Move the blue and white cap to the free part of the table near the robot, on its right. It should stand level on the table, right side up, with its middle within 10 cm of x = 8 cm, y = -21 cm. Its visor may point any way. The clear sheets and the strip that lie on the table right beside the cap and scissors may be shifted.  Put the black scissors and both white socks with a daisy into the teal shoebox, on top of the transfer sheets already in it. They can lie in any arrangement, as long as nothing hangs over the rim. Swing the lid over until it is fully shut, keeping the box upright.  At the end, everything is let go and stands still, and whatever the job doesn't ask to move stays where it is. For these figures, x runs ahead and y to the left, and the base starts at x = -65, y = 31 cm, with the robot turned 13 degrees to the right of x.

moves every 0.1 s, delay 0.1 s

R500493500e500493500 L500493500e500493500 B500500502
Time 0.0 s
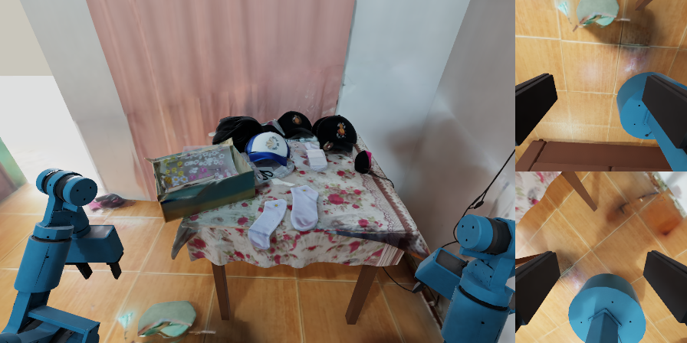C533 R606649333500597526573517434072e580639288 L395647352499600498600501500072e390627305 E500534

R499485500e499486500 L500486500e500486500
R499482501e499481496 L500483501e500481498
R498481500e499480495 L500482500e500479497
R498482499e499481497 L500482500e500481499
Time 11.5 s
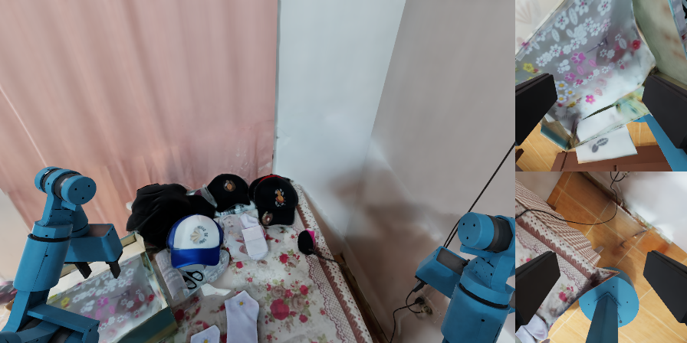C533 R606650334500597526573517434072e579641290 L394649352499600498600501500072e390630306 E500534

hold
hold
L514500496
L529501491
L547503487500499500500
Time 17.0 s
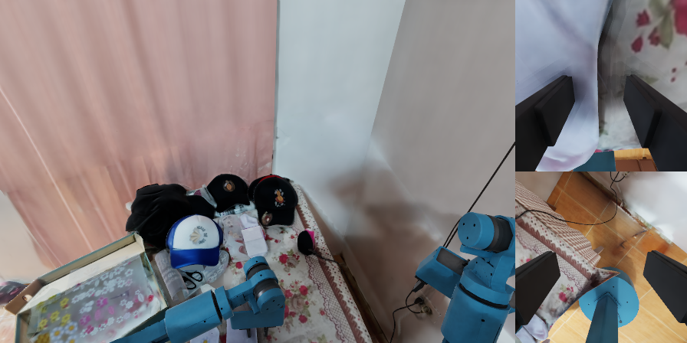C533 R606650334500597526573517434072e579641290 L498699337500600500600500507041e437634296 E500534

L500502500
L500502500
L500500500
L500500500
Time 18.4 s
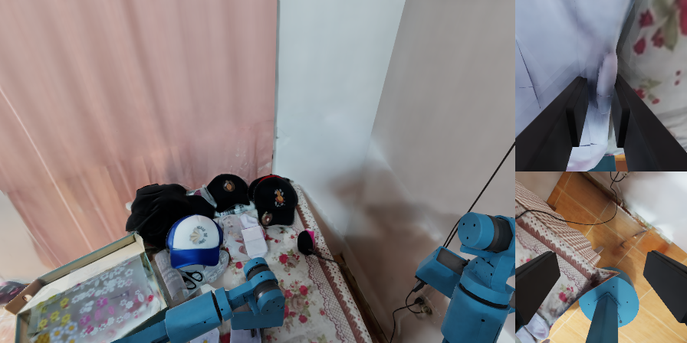C533 R606650334500597526573517434072e579641290 L498700338500600500600500507017e436634296 E500534

L491472500498504498490
L486457502498506496490
L483446502497508495490
L481441503497509494490
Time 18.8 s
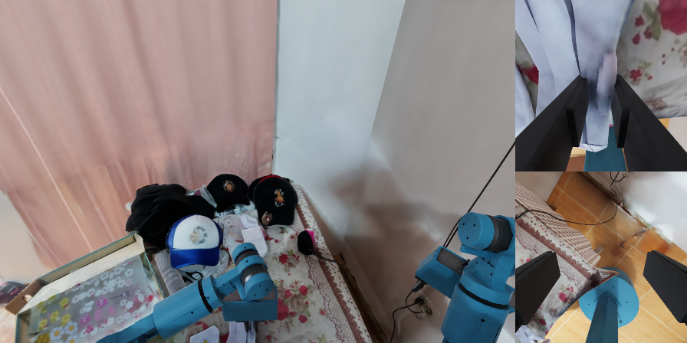C533 R606650334500597526573517434072e579641290 L493683337504600496600496497017e432632300 E500534

L480438504497509494490
L479438503497509494490
L479438503497510494490e480473530
L469445503497511495490e470473531
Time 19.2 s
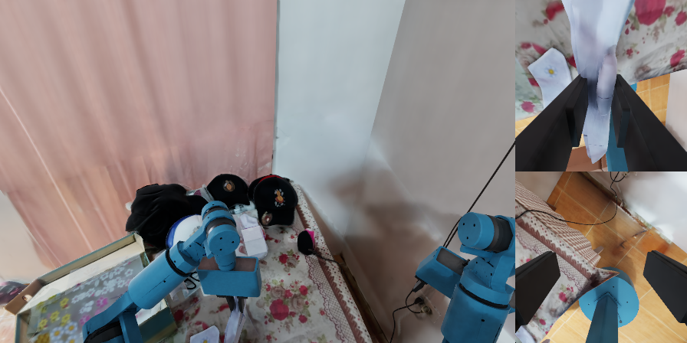C533 R606650334500597526573517434072e579641290 L484657337512599488597486482018e425626308 E500534

L457451504497513496490
L447467501497514496490
L440480499497515496490
L435490498497515497490e440493508
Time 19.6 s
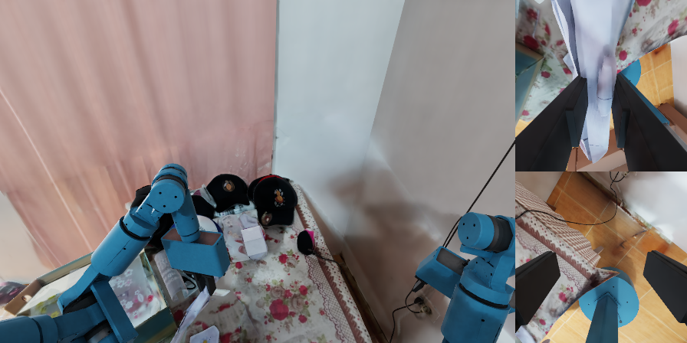C533 R606650334500597526573517434072e579641290 L462643336514597480590479462018e409619316 E500534

L435495498498514498490e435491505
L432497499498514499490
L433497498497514499490
L434499497498514499490
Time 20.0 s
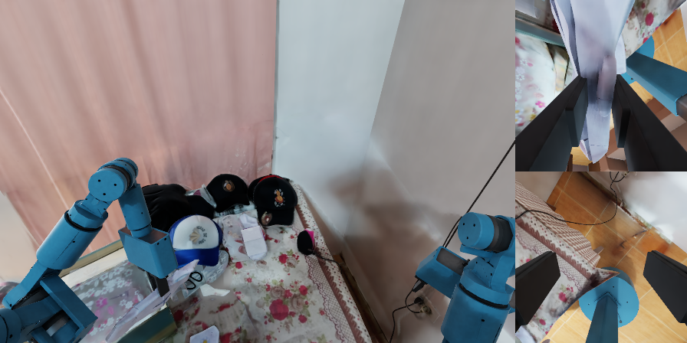C533 R606650334500597526573517434072e579641290 L434641335512596473578474443018e384617316 E500534

L435501496498514499490e439486489
L439515493500511500490e439493479
L442528491502509501490
L457544487505505501490
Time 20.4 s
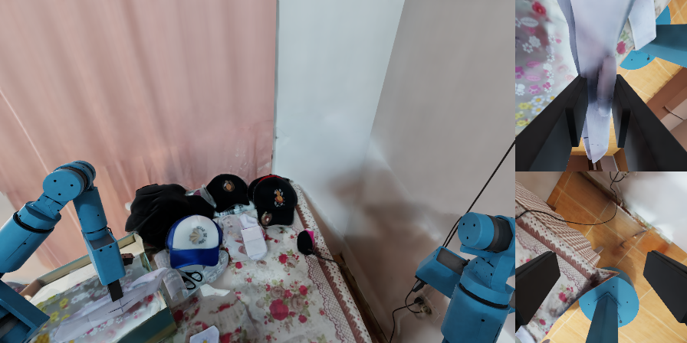C533 R606650334500597526573517434072e579641290 L408647333507596472565474429018e363617308 E500534

L469555486507501502490
L472553496506500502490
L471547507505500502490
L472537518504499502490
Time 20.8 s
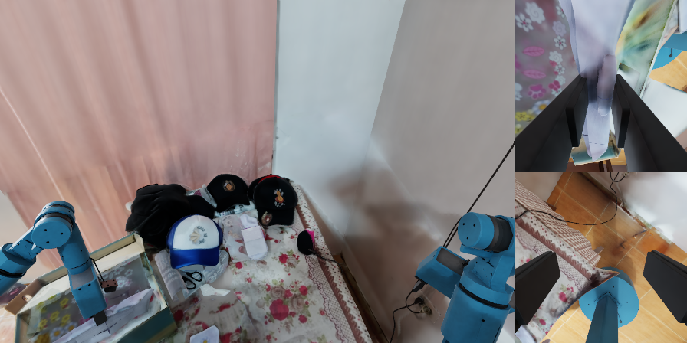C533 R606650334500597526573517434072e579641290 L396668332505598482565483426018e352624294 E500534

L474529524503499502490
L478521523
L482517519502499501490
L490509510502499500525
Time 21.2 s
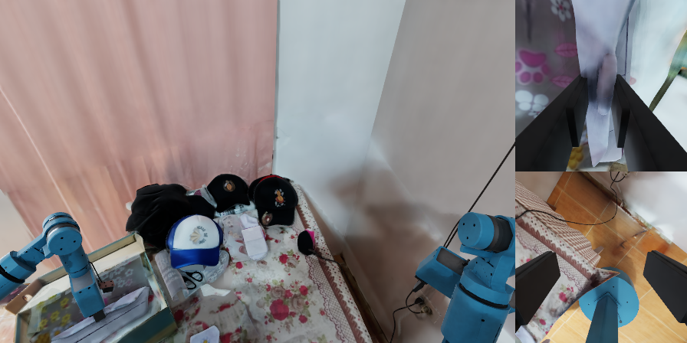C533 R606650334500597526573517434072e579641290 L387679342503599486565487426017e348624291 E500534

L497502502500500500525
L500500500500500500518
hold
hold
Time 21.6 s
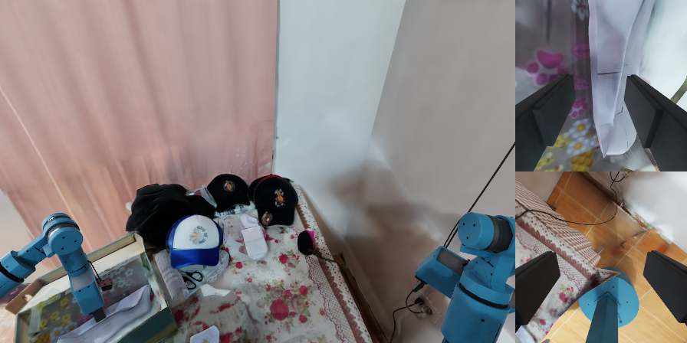C533 R606650334500597526573517434072e579641290 L386679342503599486566487426041e348624290 E500534

hold
hold
hold
hold
